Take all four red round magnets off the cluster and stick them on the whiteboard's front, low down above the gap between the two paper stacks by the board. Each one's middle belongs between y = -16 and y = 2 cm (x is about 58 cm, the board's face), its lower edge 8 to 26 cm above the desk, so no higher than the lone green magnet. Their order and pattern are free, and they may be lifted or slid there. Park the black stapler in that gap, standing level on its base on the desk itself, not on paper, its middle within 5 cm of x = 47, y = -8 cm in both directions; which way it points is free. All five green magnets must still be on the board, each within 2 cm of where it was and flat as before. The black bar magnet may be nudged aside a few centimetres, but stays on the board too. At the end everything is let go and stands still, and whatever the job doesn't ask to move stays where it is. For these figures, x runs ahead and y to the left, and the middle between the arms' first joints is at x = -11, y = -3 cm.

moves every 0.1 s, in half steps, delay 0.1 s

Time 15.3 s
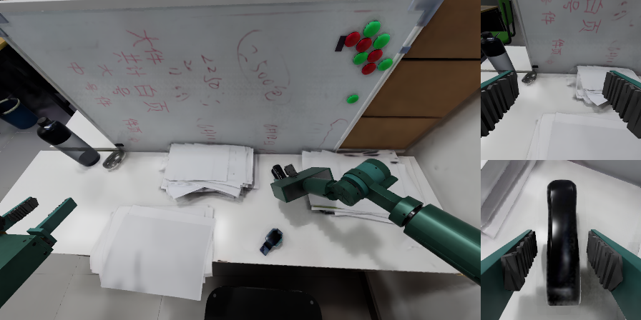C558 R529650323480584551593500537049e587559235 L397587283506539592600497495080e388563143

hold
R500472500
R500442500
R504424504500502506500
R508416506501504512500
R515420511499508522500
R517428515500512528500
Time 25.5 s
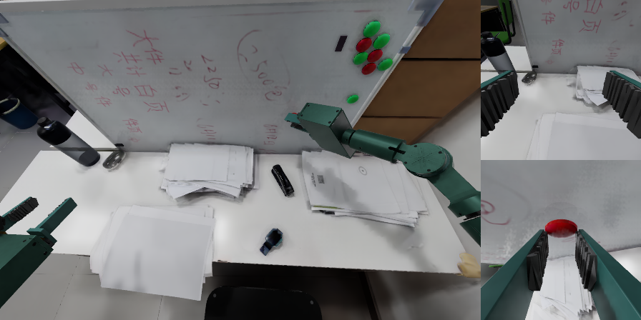C558 R529605346450546573564577496026e597568227 L397587283506539592600497495080e388563143

R492520492e496500498
hold
hold
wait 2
R501500512
R499498524
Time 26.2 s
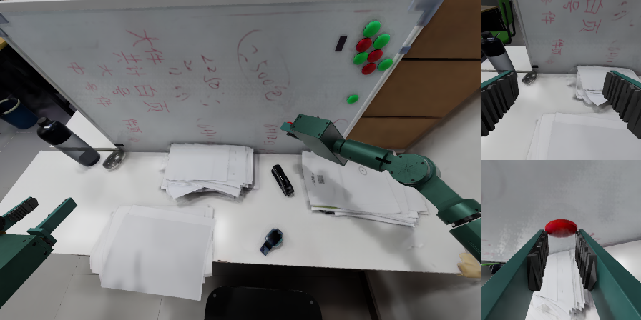C558 R528607345450547573566575496026e597568227 L397587283506539592600497495080e388563143

R502496530
R502498530502500502490
R501498522
R501498514
R501498510
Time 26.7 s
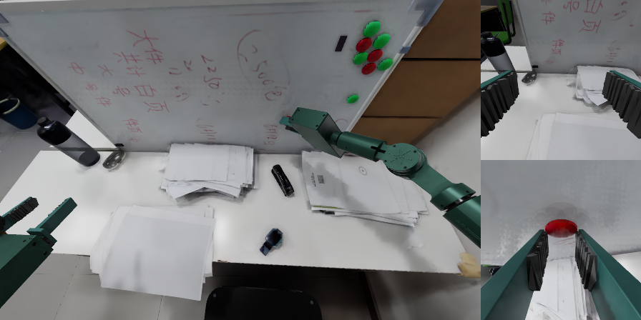C558 R528607351450546573565576497026e597564233 L397587283506539592600497495080e388563143

R501500510
R500500508
R500500504500500500514
R500500500500500500510
R500500500500500500505
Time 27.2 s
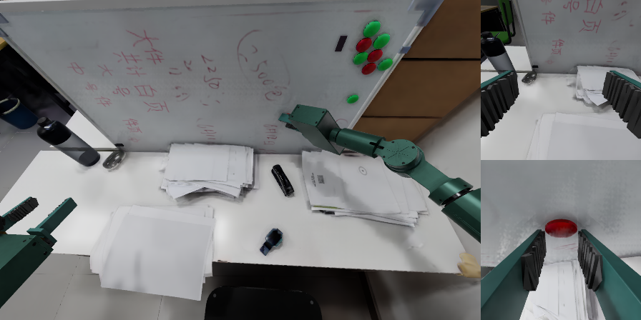C558 R528607353450546574565576497034e598562235 L397587283506539592600497495080e388563143

hold
hold
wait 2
R501484476
R503470454
R536458462499500482500
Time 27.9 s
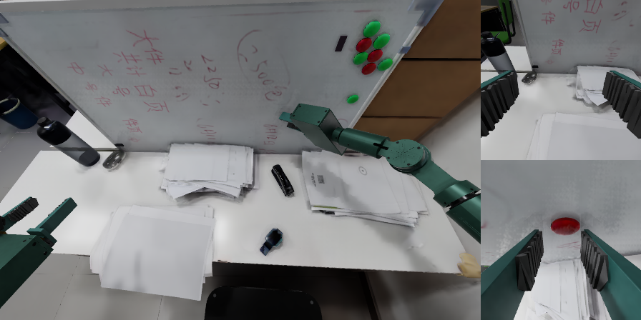C558 R529604350450545574565576497036e598564233 L397587283506539592600497495080e388563143

R565444480498500468500
R580436491498502464500
R580436493498502464500
R582434495498500464500
R582430497498500464500
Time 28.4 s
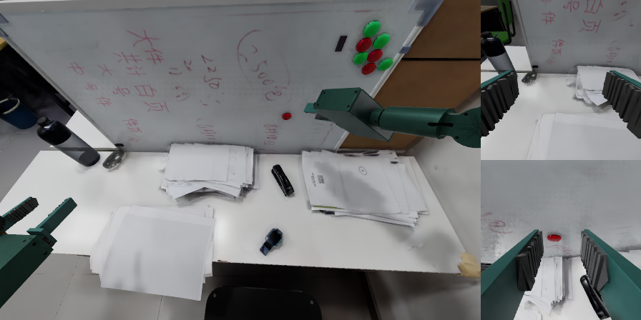C558 R545589345465559573583555495036e598567229 L397587283506539592600497495080e388563143

R578434499498500466500
R574436502500500468500
R560448505501500480500
R547460509499500490500
R541466514
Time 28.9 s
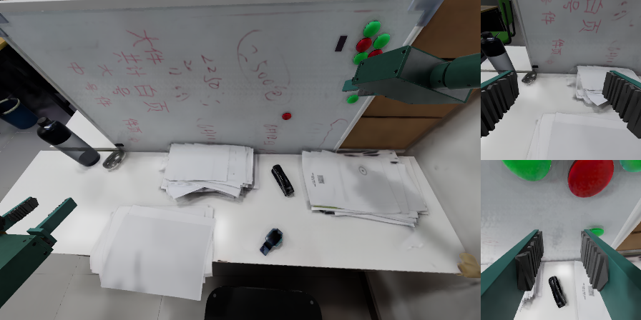C558 R564573346481567572595532495036e604561238 L397587283506539592600497495080e388563143

R539466518
R523480511
R506494504
hold
hold
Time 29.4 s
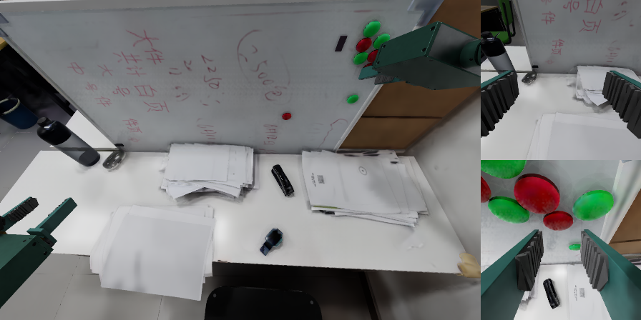C558 R571568348482567572595531495036e607558242 L397587283506539592600497495080e388563143

R498500502
R496500502
R494500502
R496498502
R500498504
R500500506
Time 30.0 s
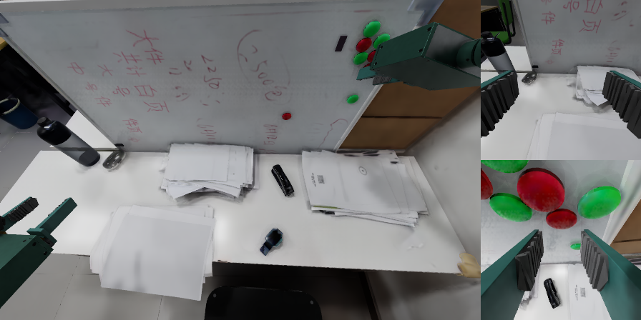C558 R570568349482567572595531495036e607558243 L397587283506539592600497495080e388563143

R500500506
R500500504
R500500504
R500500506
R500500506
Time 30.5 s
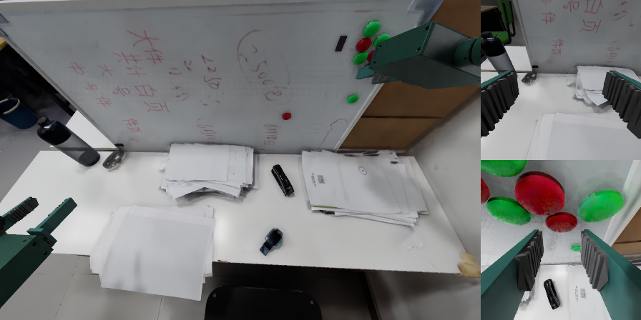C558 R570568350482567572595531495036e607558243 L397587283506539592600497495080e388563143

R500498506
R500500506
R500500506
R500500504
hold
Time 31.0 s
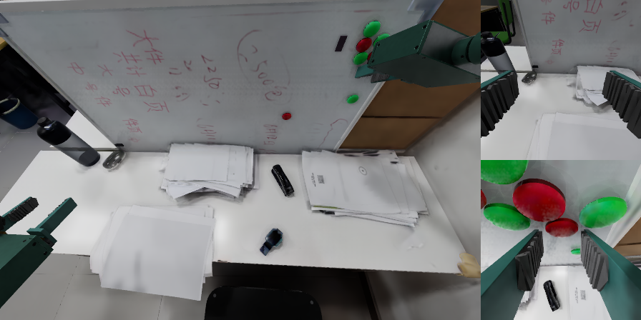C558 R570568351482567572595531495036e607557244 L397587283506539592600497495080e388563143

hold
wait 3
R500500502500500500480
R500500502500500500480
R500500500500500500488
R500498500500502500490
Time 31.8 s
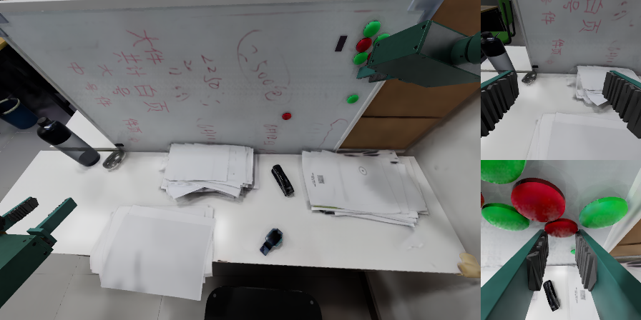C558 R570569351482568572595531495026e607557244 L397587283506539592600497495080e388563143

R500498500500502500490
R500500500500500502490
R499502490
R499504480
R499506484
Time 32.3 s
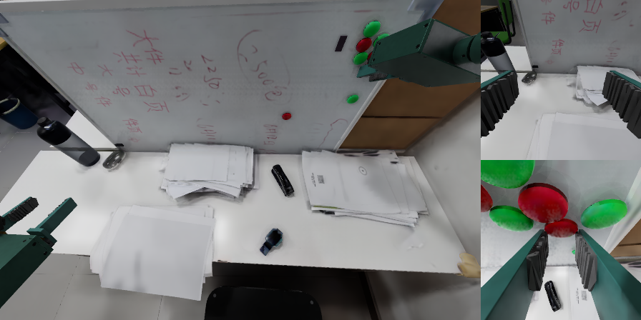C558 R569568350482567572595532495026e607557243 L397587283506539592600497495080e388563143

R498474460
R496444432
R497464456
R499494488
hold
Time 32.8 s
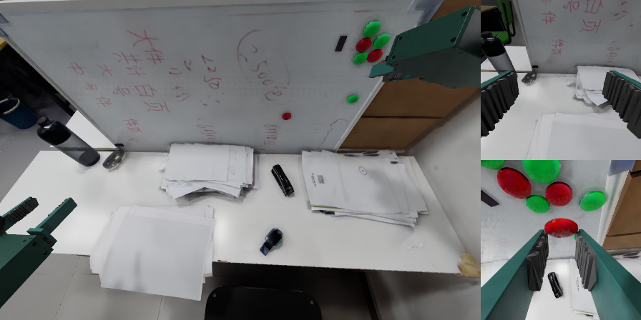C558 R569561341481567572595532495026e607559242 L397587283506539592600497495080e388563143

hold
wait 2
R496506504e496500498
R487524515500500502490e490504495
R471546524500502506490e479510485
R458570531500502506490e471514480
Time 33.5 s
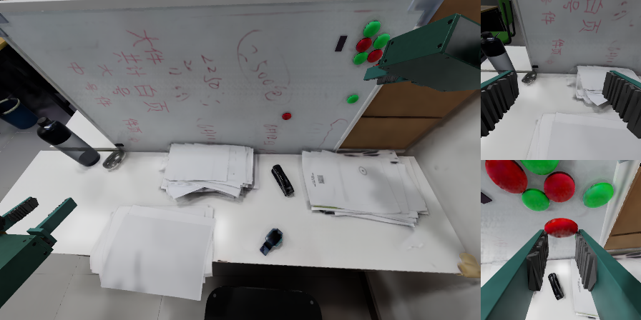C558 R567565343481567572594533494026e605560240 L397587283506539592600497495080e388563143

R446590529498500508490e464516474
R439602524498500508490e460516470
R435608514500500508490e458516466
R430610502500500506490e460514464
R431604492500500506490e462512468
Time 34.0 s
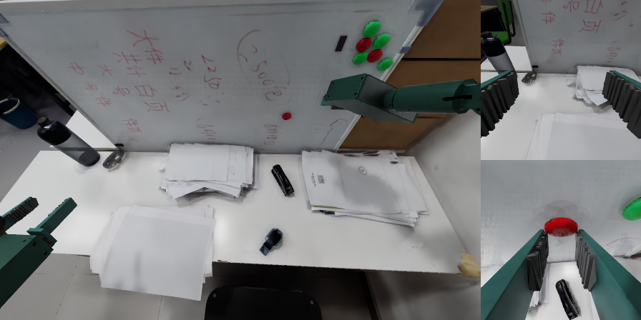C558 R552590349477565572592539493026e596563233 L397587283506539592600497495080e388563143

R439588486500498506490e468510472
R453568483e477506477
R469540488e485504487
R488516495e496502494
hold
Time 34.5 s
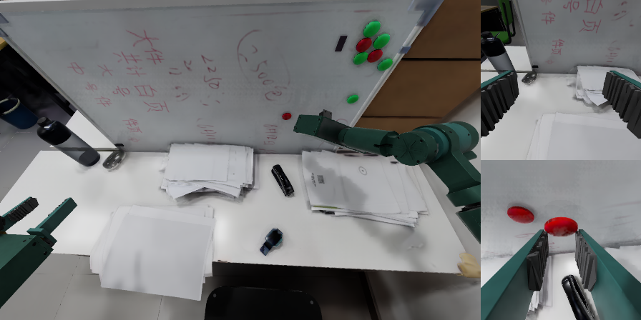C558 R540608346475565572591542494026e589565228 L397587283506539592600497495080e388563143

hold
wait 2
R501498512502498500490
R501498524
R502498528
R501498520
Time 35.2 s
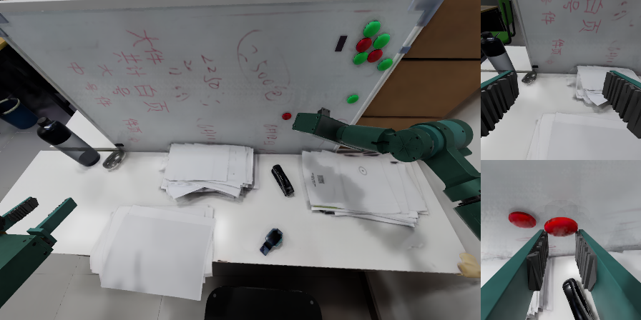C558 R540608349474564572591542495026e590563230 L397587283506539592600497495080e388563143

R501498514
R501498510
R500498508e511494511
R500500508e511496511
R502500506500498500514
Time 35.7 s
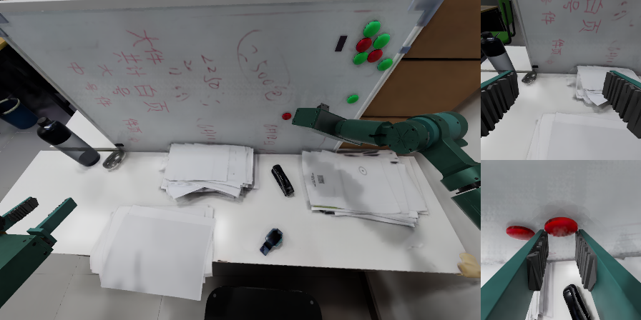C558 R540608352474564572591542495026e591561234 L397587283506539592600497495080e388563143

R500500502500498502510
R500500500500500500505
hold
hold
hold
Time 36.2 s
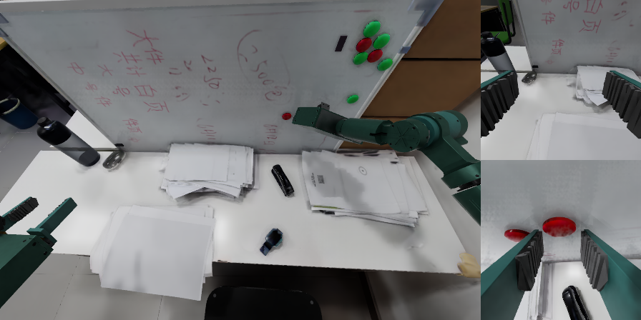C558 R540608353474564572591542496036e592562234 L397587283506539592600497495080e388563143

hold
R501486478
R501470454
R522448461501500512500
R541426480501500524500
R556416493502500526500
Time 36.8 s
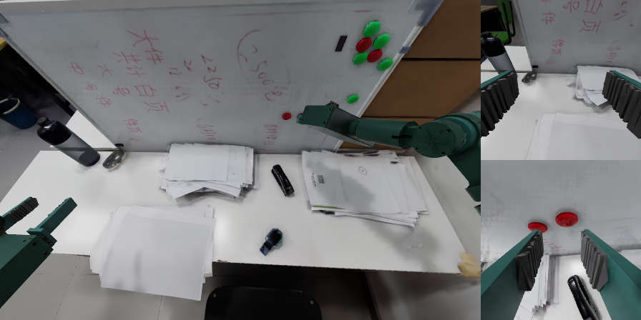C558 R544596346468561573586551496036e597566229 L397587283506539592600497495080e388563143

R556416497500500526500
R556416497502500526500
R554414497502500526500
R552420499501500524500
R550424501501500524500
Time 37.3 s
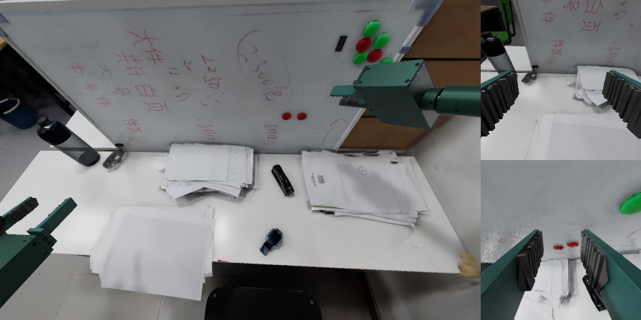C558 R557576345455551573573568497036e610568230 L397587283506539592600497495080e388563143

R542440504501500514500
R533452510
R527458514
R527458518
R517476511
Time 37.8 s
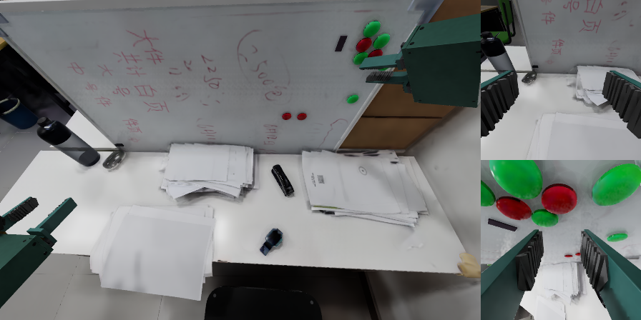C558 R567560348451547573567574498036e617565235 L397587283506539592600497495080e388563143

R506492504
hold
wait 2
R500502502498502502500
hold
R500502502
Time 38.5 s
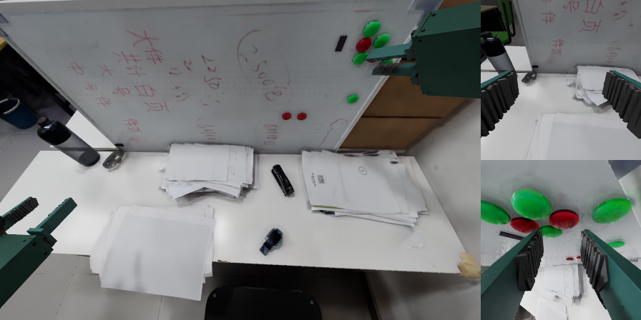C558 R568559348451547573567574497036e618563237 L397587283506539592600497495080e388563143

R502502504
R500502506
R500500506
R500500506
R500500506
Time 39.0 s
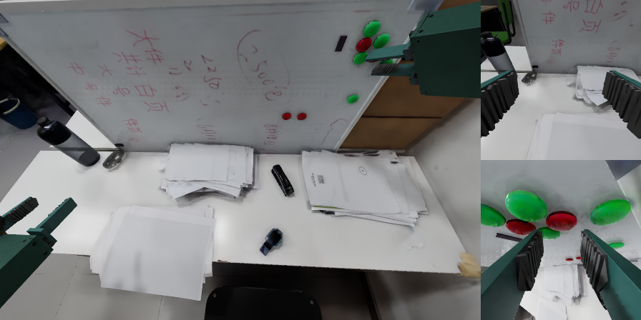C558 R568560349451548573567574496036e618563237 L397587283506539592600497495080e388563143

R500500504
R500500504
R500500506
R500500506
R500500506
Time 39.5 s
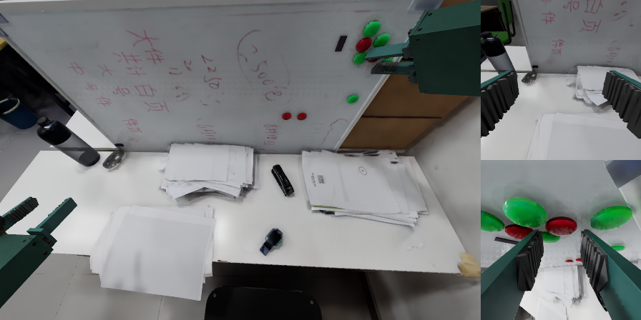C558 R568560350451547573567574496036e618563238 L397587283506539592600497495080e388563143

R498500506
hold
hold
hold
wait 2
R500500500500502502480
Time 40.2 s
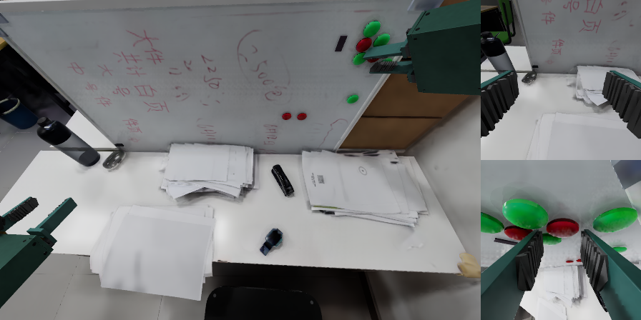C558 R568560351451548573567574497036e617562238 L397587283506539592600497495080e388563143

R502500500500502502480
R500500500500500500488
R500502500500500498490
R502502500500500500490
R502500500500500500491
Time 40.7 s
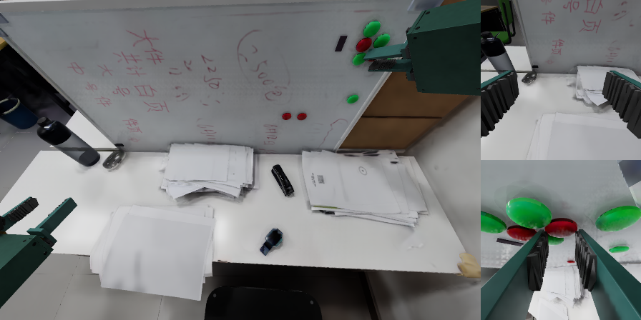C558 R567559351451547573566575496026e617563238 L397587283506539592600497495080e388563143

R499502490
R499504480
R499504484
R498474460
R494444432
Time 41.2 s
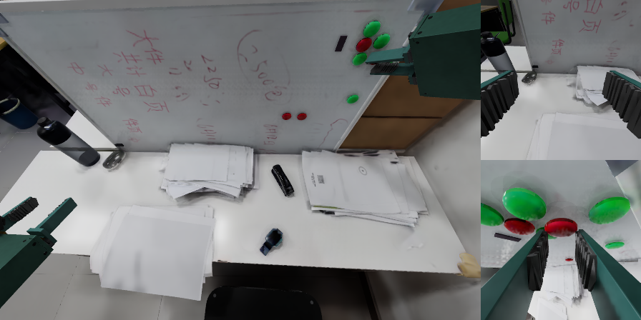C558 R568559347451547574566575496026e618564236 L397587283506539592600497495080e388563143

R497464456
R499494488
hold
hold
hold
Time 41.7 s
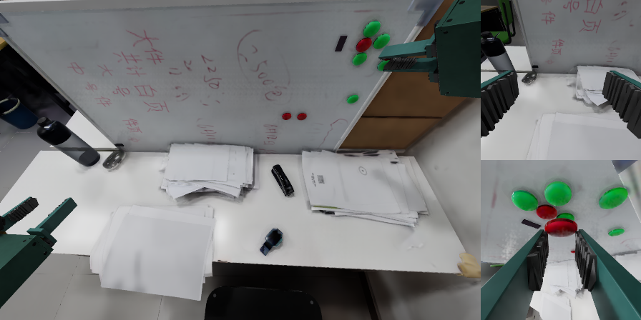C558 R567553340451547574566575496026e616565235 L397587283506539592600497495080e388563143

hold
R494510506e494500500
R481538521496504498490e474502498
R460576534492510494490e450504493
R436606538493510490490e429506488
R411624527495506484490e417504481
R392626510497500478490e411498481
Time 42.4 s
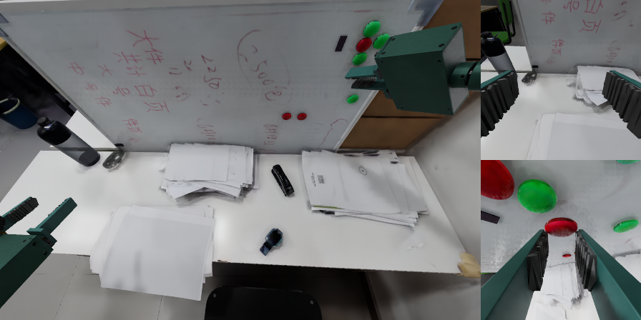C558 R558571348459553574570570488026e607565233 L397587283506539592600497495080e388563143

R379614493499494476490e413494481
R381590483503488478490e423490480
R399562478505488482490e439490484
R435534482503492488490e463494488
R473512492502496496490e486498495
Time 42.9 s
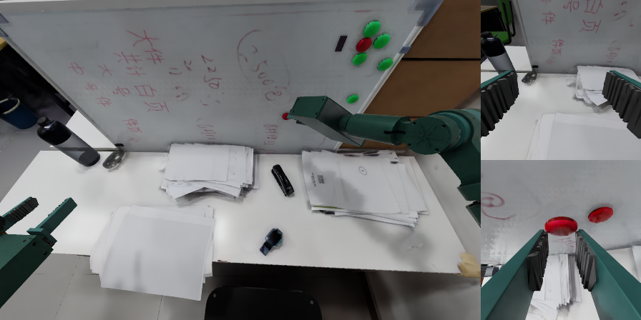C558 R530596345465560572583556494026e588564229 L397587283506539592600497495080e388563143

R496502500
hold
hold
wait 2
R501500512
R501498524
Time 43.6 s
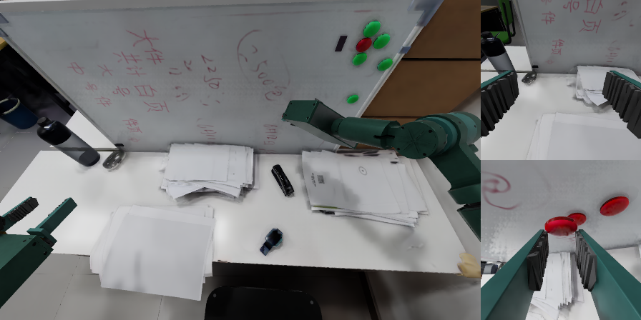C558 R528597345465559572584555495026e587563229 L397587283506539592600497495080e388563143

R502496530
R500496528
R499498522
R501498516
R501498512e513492515
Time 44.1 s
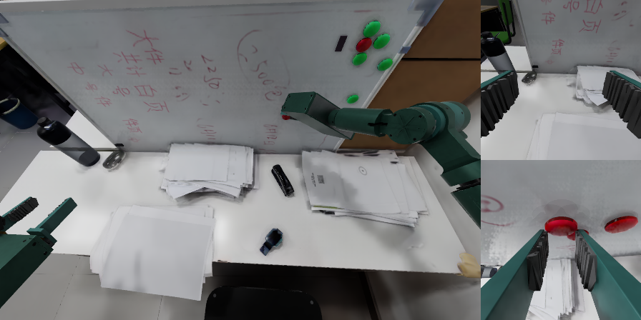C558 R528597351465559572584555495026e587560234 L397587283506539592600497495080e388563143

R500498508e513494515
R500500508
R500500504500500498514
R500500502500500498511
R500500500500500500505
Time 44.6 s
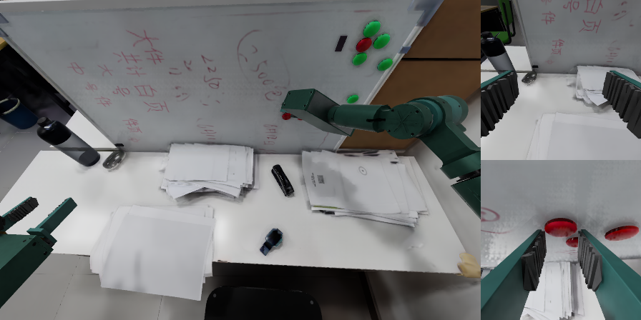C558 R529596353466560573584554495034e588559236 L397587283506539592600497495080e388563143

hold
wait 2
R499486478
R499470456
R524450463
R547432479
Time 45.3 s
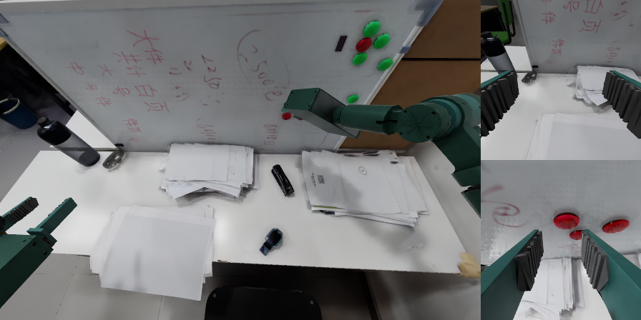C558 R530592348465560572584554495036e589561233 L397587283506539592600497495080e388563143

R560424493
R562424494e547498521
R564424496e548494525
R564422498
R556428499
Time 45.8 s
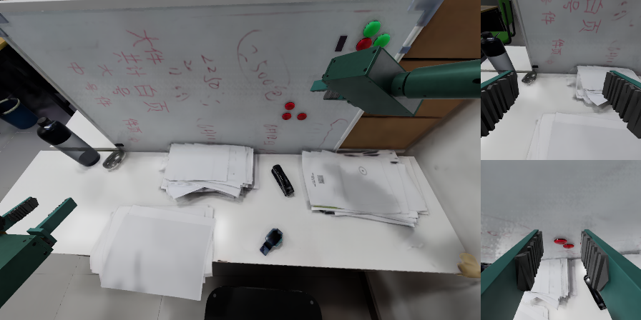C558 R545572345465560572584554495036e599561237 L397587283506539592600497495080e388563143

R554432501
R544446505
R535456510
R531462514
R531462516
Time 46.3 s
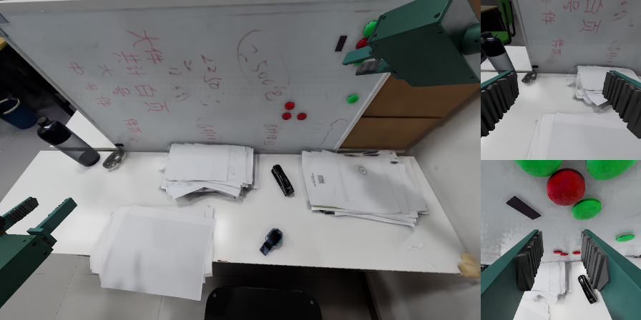C558 R557557347466560572584554495036e605557243 L397587283506539592600497495080e388563143

R519478511
R504494504
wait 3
R502500502
R502500502
R502500502
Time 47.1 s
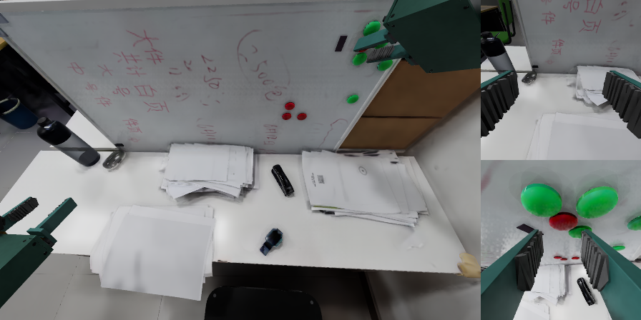C558 R560553349466559573584554495036e607555246 L397587283506539592600497495080e388563143

R502500504
R500500506
R500500506
R500500506
R500500504
